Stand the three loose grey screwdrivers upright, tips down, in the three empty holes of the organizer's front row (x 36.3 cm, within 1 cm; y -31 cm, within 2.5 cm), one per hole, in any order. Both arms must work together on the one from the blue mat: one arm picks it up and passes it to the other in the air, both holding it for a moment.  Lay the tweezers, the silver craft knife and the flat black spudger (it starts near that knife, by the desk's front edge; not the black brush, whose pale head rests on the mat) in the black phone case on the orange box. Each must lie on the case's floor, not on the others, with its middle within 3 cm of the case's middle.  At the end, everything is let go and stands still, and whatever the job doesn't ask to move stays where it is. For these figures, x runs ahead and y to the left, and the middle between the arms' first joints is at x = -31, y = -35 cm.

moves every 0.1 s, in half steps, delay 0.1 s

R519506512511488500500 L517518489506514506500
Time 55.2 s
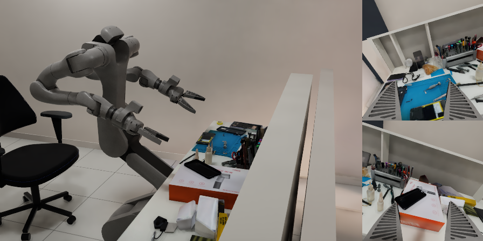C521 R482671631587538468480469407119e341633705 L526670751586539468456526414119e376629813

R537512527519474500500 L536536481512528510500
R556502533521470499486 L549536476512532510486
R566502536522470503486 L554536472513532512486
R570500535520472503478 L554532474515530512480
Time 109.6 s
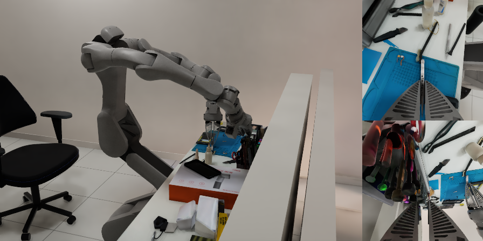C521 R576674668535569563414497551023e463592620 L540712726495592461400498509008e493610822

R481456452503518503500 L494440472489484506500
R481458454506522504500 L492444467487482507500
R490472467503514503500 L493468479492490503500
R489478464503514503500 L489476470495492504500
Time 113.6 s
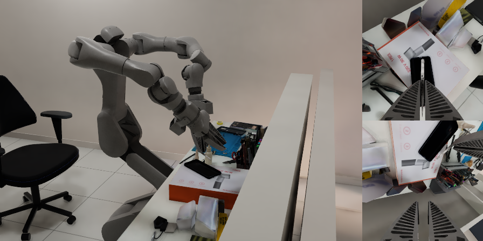C521 R541656587567570525509459591024e410579594 L521685627513594468416494446008e502576730

L484522478501488496500e474494469
L490522489501492496500e480488480
L500512489498494494500
L496518495
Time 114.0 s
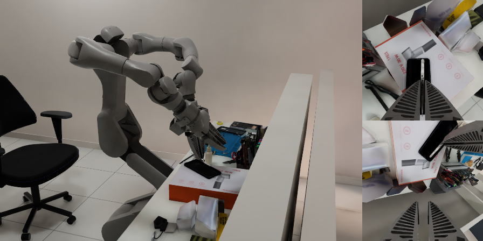C521 R541656587567570525509459591024e410579594 L519689623519593469420496440008e499577726

L496520501501498497500
L498516501501496497500e486490486
L498514501e484486485
L500502494
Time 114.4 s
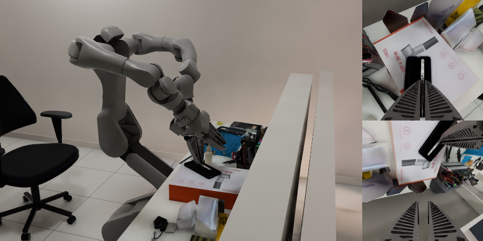C521 R541656587567570525509459591024e410578594 L519693624520593470421497438008e498578724

Re504488501 L497508497499498498500
Re504488501 L497512499
R505488502 L496510501e488492490
R503496501 L499504503e488490491
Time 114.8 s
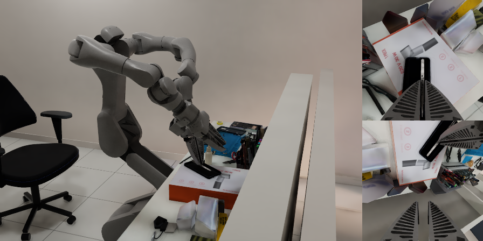C521 R541656587567570525509459591024e410577594 L519696624521593470422497438008e497577723

L501494497
hold
hold
hold
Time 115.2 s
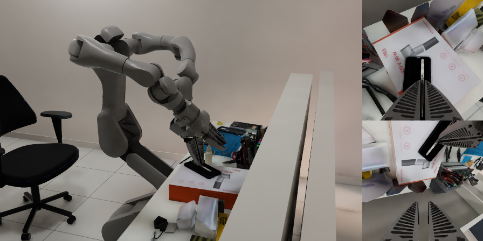C521 R541656587567570525509459591024e410577594 L519695623521593470422498438008e496576723

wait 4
L500504500
L497508499
L497512499
L498514501502502499500
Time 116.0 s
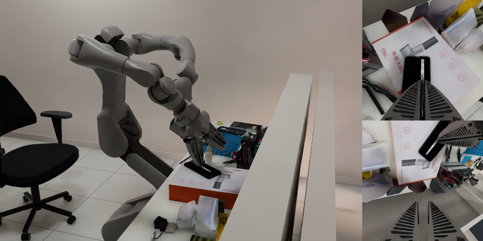C521 R541656587567570525509459591024e410577594 L518696623521593470422498438008e496576722

L500512500
L498512501
L499514503
L501514502
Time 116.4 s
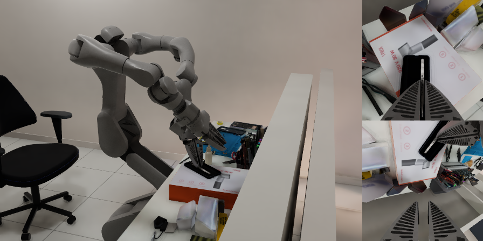C521 R541656587567570525509459591024e410577594 L518698623521593471421498438008e495578721

L502512499
L502512499
L503512501
L504508501499500498514e497496497
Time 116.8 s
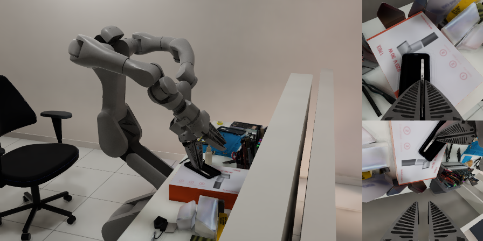C521 R541656587567570525509459591024e410577594 L518700623521593471421498438008e495579721

L504502499499500498508e495494498
L499496496
hold
hold
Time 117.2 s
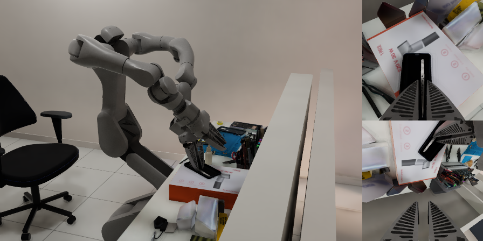C521 R541656587567570525509459591024e410577594 L518701623522593470421499438016e494578721

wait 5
L501472502501506502500
L499446503501510504500
L490448525503522509500
L483460547504532516500
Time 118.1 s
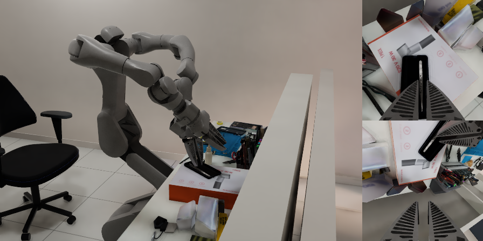C521 R541656587567570525509459591024e410577594 L516693624515594469416495445016e496573724

L482476564502530512500
L481488571501526508500
L477494566501524508500e545496567
L481500566498522507500e545504573
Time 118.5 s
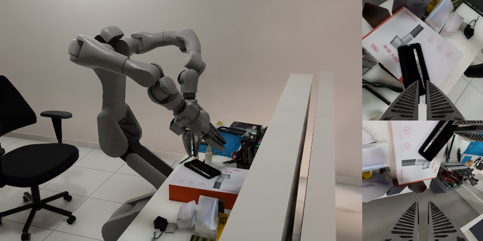C521 R541656587567570525509459591024e410577594 L510689636501595468407489464016e503568735

L478514576498522507500
L477512578496522506500
L487508553497514503500
L493510551496512501504
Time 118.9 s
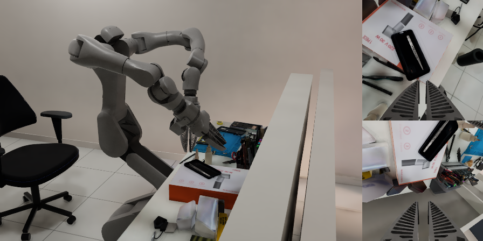C521 R541656587567570525509459591024e410577594 L506691649493594466404485477016e511569750

L495514563494518500500
L492516573492520503500e527528592
L497512552494512502500e517524566
L501518557498512501500
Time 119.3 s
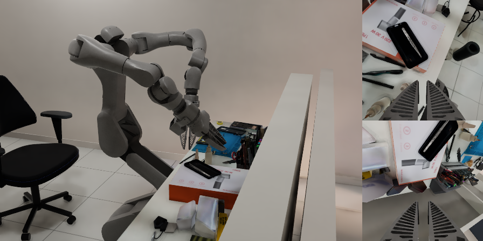C521 R541656587567570525509459591024e410577594 L504693660488592462402483490018e514571764

L511520566497518497500
L512524576494518496500
L508516552497510499500e503520561
L514516546497512499500e500520549
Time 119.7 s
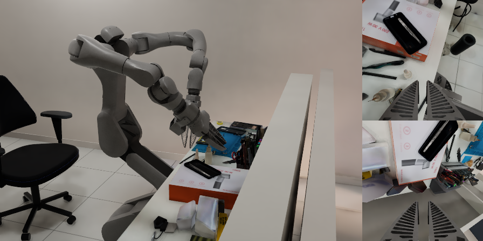C521 R541656587567570525509459591024e410577594 L506696671486591460401486502018e515574776

L522526562500518494500
L524530572500518494500
L517514543499512496500
L522518537500514494500
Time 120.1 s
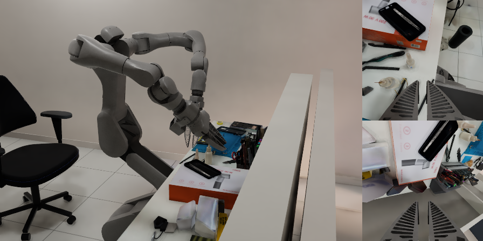C521 R541656587567570525509459591024e410577594 L510700682485591461402489514018e515576785

L527528539500518489500
L522528539503516490500
L517520530502514493500
L511520517501510496500e500518511
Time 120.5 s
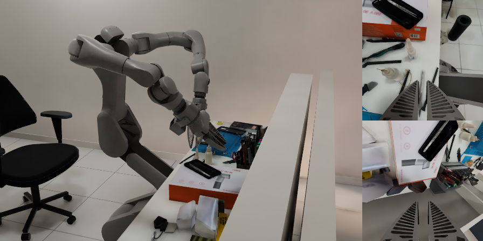C521 R541656587567570525509459591024e410577594 L515706690486592464404496526018e515577788

L507522508501506497500e502522506
L499528509
L501524508503502497500
L502518506
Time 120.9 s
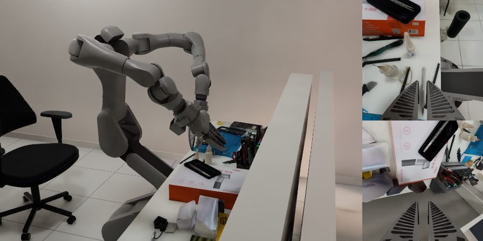C521 R541656587567570525509459591024e410577594 L516709690487593464404497529018e515580788

L502518506
L502518506502504499500
L504516505
L501514504
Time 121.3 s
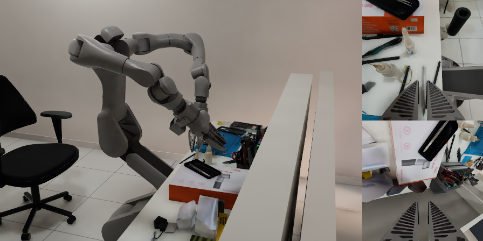C521 R541656587567570525509459591024e410577594 L516712691486593465405498531018e515581788

L501512504501502497500
L501508504
L501504504
L501504504
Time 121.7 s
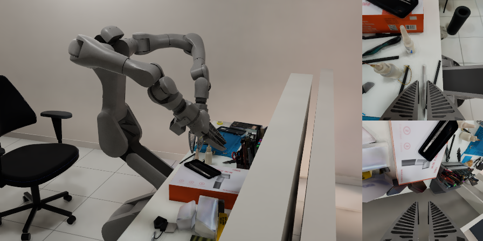C521 R541656587567570525509459591024e410577594 L516713691487593466405498532018e515581787

L501504504
L501502504
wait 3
L501506502
L501510502
L498510501
L498510501498502501500
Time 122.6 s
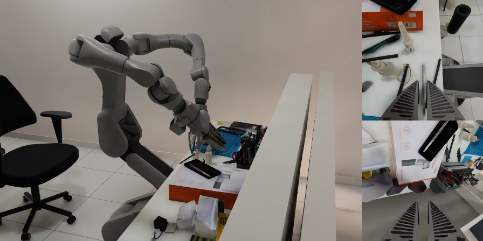C521 R541656587567570525509459591024e410577594 L516714692487593466405499532018e515582787

L498512501
L498510501
L497510499
L499510498
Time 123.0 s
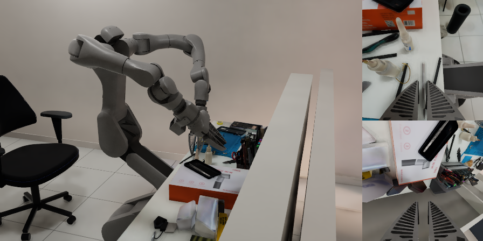C521 R541656587567570525509459591024e410577594 L516717692487593466406499533018e515583787

L499510498
L499510498
L499510498
L499508498
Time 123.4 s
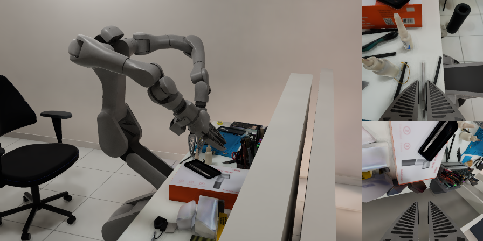C521 R541656587567570525509459591024e410577594 L516719692487593466406499533018e516584787

L499504498
hold
L499502498
L499504498
L500504500
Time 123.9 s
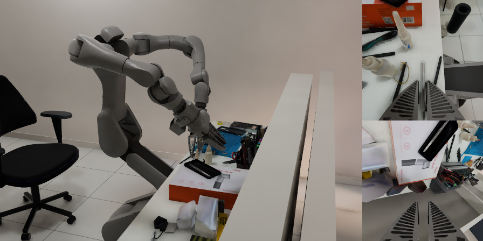C521 R541656587567570525509459591024e410577594 L515719692487593466406499533018e516585786

hold
L499502498
L500500500
hold
L500498500
L500496500
L499496503
L499496503
L501498502
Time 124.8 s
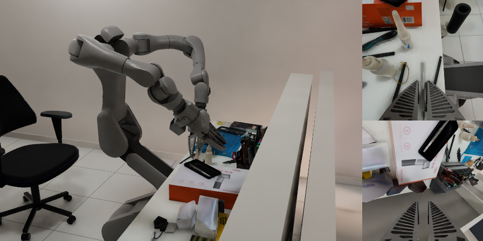C521 R541656587567570525509459591024e410577594 L515719692487593465406499533019e516585787

L500500500
L500500500500500500495
L501500502500500500495
L500500500500500500494
L500500500500500500495
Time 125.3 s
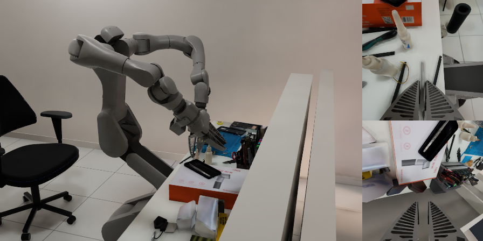C521 R541656587567570525509459591024e410577594 L515719692487593466406499533012e516585787

L500500500500500500495
L500500500500500500495
L500500500500500500495
L500500500500500500495
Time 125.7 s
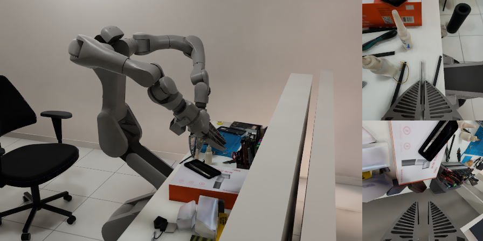C521 R541656587567570525509459591024e410577594 L515719692487593466406499533006e516585787

L500500500500500500495
L500500500500500500495
L500500500500500500507
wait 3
L499472498500496500500
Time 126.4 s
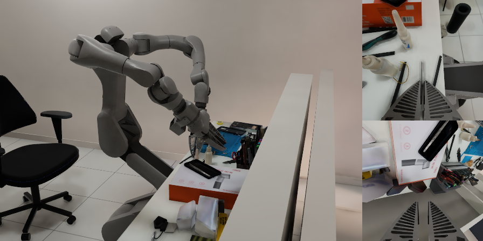C521 R541656587567570525509459591024e410577594 L515719692487593466406499533006e515584787

L499446496499492503500
L496424476499484504500
L490416459499476504500
L482420445499474504500e502492489
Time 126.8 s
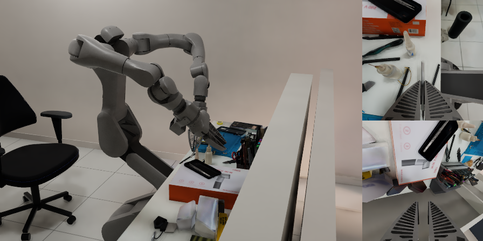C521 R541656587567570525509459591024e410577594 L514705686488592463402496522006e515580787

L480430439499476504500e504500475
L479448435500476506500
L488450424500474506500
L496462425501476504500
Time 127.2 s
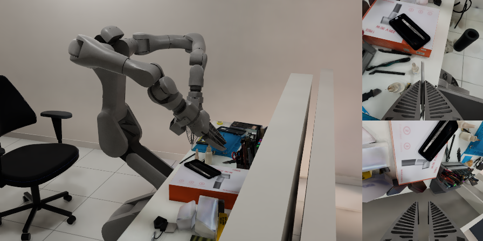C521 R541656587567570525509459591024e410577594 L511691671492591459400492502006e516578781

L501472432501478502500
L505474437500480500500
L512476432497480499500
L514478427497480499500
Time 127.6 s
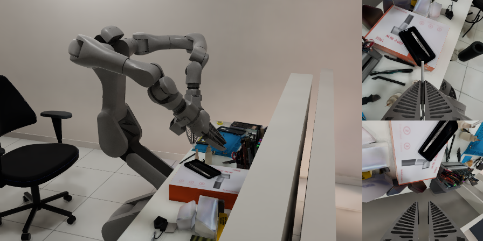C521 R541656587567570525509459591024e410577594 L513686659498591459401492486006e516576768

L513482429500480500500
L516488431502478499500
L521494429502476499500e487508428
L519496429499478498500e484512431
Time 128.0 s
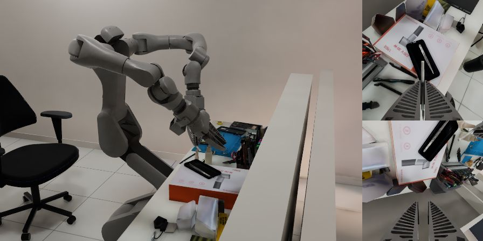C521 R541656587567570525509459591024e410577594 L518683645506592460405493470006e513575754

L514506431502476499500
L516512431504474499500
L513510440504478499500
L506518451504478499500
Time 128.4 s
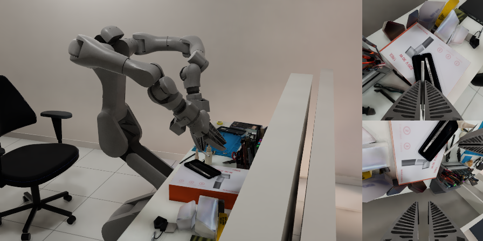C521 R541656587567570525509459591024e410577594 L522684632514592464411495454006e508577740

L507524459504478499500
L502524465504480499500
L498516477502488499500e467490456
L493518487501494502500e477486472
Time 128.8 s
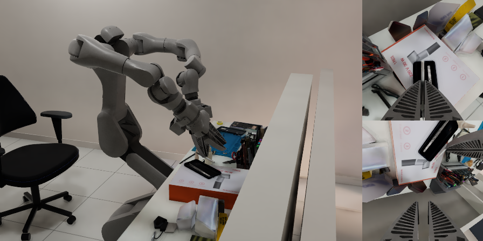C521 R541656587567570525509459591024e410577594 L524690626520593469418498442006e502578729

L502508489500494500500
L498514494
L495516498500496500500
L497516499
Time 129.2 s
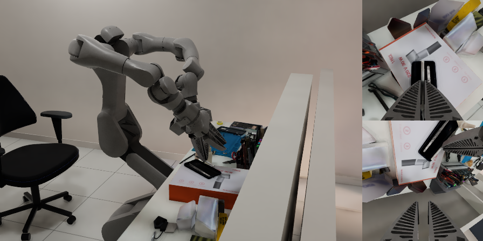C521 R541656587567570525509459591024e410577594 L524691625521593469420498440006e499578726

L496516499500496500500e487492488
L497514499e486490486
L499502492
L498506494501498502500
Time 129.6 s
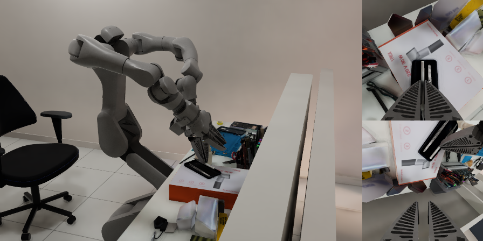C521 R541656587567570525509459591024e410577594 L524694625522593470421499439006e498577724

L499504498
L492504501
L492504503
L492504503
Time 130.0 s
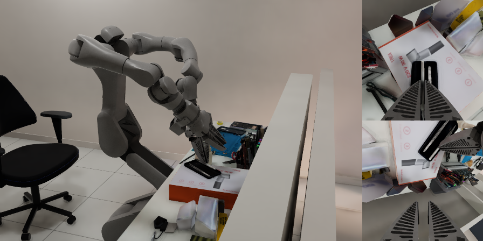C521 R541656587567570525509459591024e410577594 L525694624522593470422499438006e497578723

L494504502
L496504501
hold
hold
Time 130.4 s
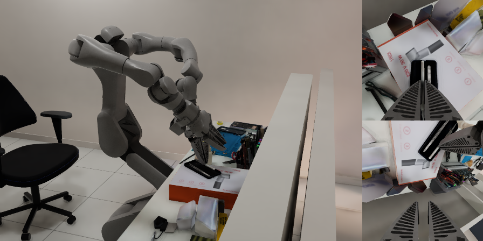C521 R541656587567570525509459591024e410577594 L524695624522593470422498438006e497578723

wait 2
L498504501
L496508501
L496510501
L500506500
L503506501
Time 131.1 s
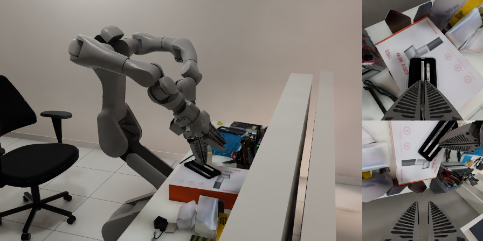C521 R541656587567570525509459591024e410577594 L523696625521593471421498438006e497579723

L504508501499502498500
L504510501e497494497
L502506499e495490498
L502498493
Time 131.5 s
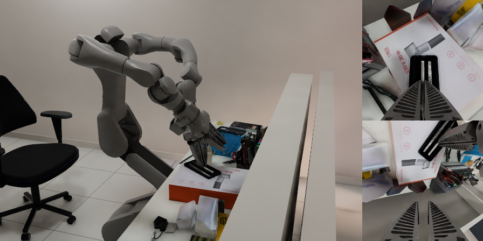C521 R541656587567570525509459591024e410577594 L523699626521593471421499439006e497579723

L502502493
L501506496
L503508497
L503508497
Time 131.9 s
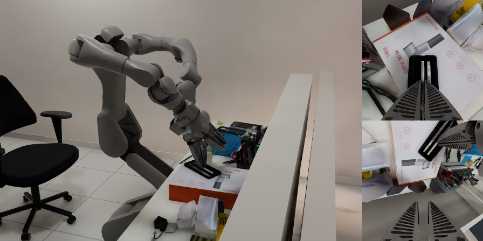C521 R541656587567570525509459591024e410577594 L522700625521593471421499439006e497579723

L505504496497500499514
L505500496497500499508
L506498498
L506498498
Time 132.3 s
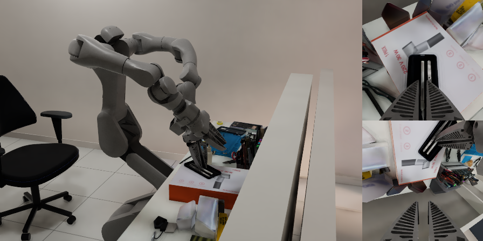C521 R541656587567570525509459591024e410577594 L522701625521593470421498439014e497579723

L505498496
L503498497
hold
hold
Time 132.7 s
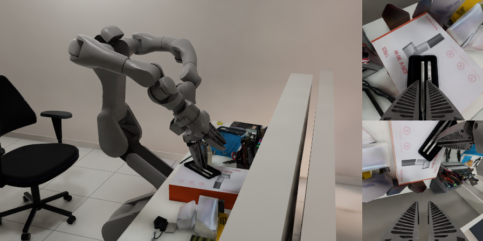C521 R541656587567570525509459591024e410577594 L523701625521593470421498439014e497579723

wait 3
L500474500501504502500
L501448502503508503500
L490444514504520505500
L478456527505532507500
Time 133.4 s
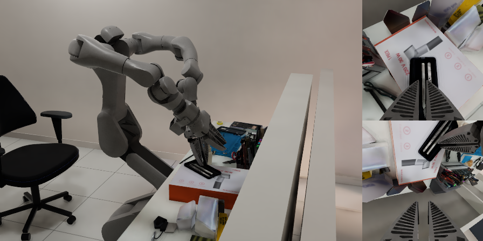C521 R541656587567570525509459591024e410577594 L522694626517594470417497445014e498575725

L470470547503536508500
L463480558503534508500
L478488540502520506500e527492541
L481494541499518504500e533500550
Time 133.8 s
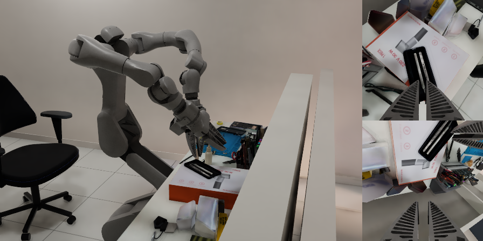C521 R541656587567570525509459591024e410577594 L516689634506595468407494464014e503569734

L466508559498526505500
L468506554498522505500
L475506554497522503504
L473508561494526502500
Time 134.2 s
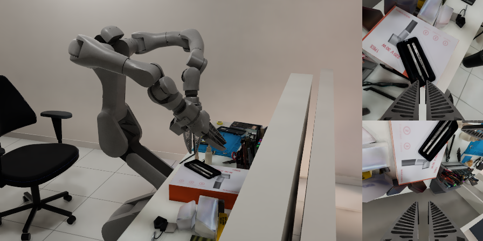C521 R541656587567570525509459591024e410577594 L511690644499594466402492481015e509569745

L473508554497522503500
L477510555495522504500
L479514565494526502500e525524580
L483514559494520502500e519524572
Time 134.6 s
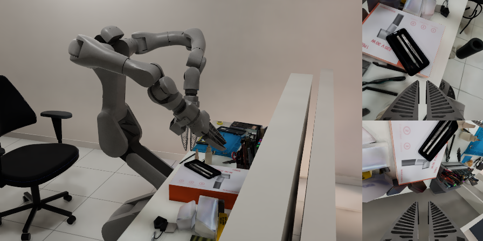C521 R541656587567570525509459591024e410577594 L506692656492592462400491500017e513570758

L484520563496522501500
L488520568496526499500
L489516557496520501500
L495516557497522499506
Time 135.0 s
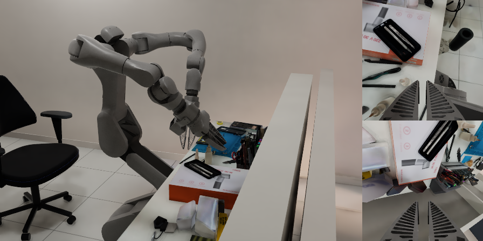C521 R541656587567570525509459591024e410577594 L504697668485591462402491517017e515573772

L501518563499526496506
L500512553499520498500e499510549
L505514549499522496500e498512543
L503526561502528495500
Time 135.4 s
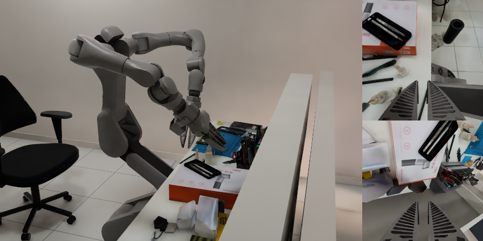C521 R541656587567570525509459591024e410577594 L505701680482592464406495534021e515574780

L501518544501520497500
L505514526501520496500
L506522528504524494500
L506522523504522494500
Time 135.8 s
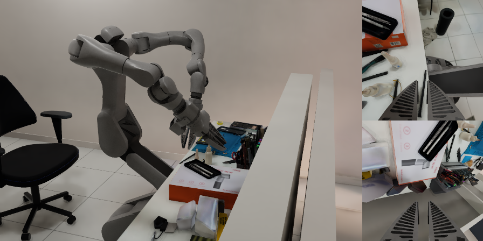C521 R541656587567570525509459591024e410577594 L505706689479593470413497550021e515575783

L505510509501510497500
L501510502500504500500
L500516500502504499500
L498520501
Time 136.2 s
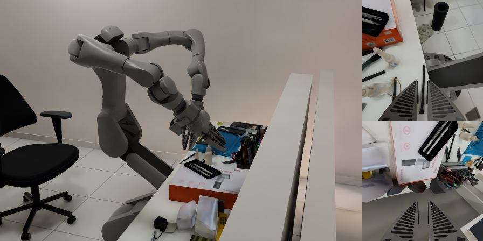C521 R541656587567570525509459591024e410577594 L506709690479594472416498555021e515575782

L498516501502504499500e504516499
L499514503e503516501
L499514504
L501514504502502499500
